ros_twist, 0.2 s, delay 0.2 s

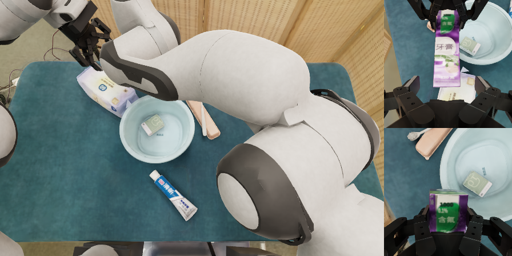R 580 140 176, 0 0 -100, -96 28 0, 49. L 621 278 229, -15 -47 -87, -96 29 1, 85. Camera 142 -19 858, 38 2 -93, 6 -100 1

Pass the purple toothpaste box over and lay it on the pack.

right_twist: {linear: {x: -0.001, y: -0.001, z: -0.003}, angular: {x: 0.00, y: 0.00, z: 0.00}}
right_gripper: {position: 0.009}
left_twist: {linear: {x: -0.018, y: -0.063, z: -0.120}, angular: {x: 0.00, y: 0.00, z: 0.00}}
left_gripper: {position: 0.085}
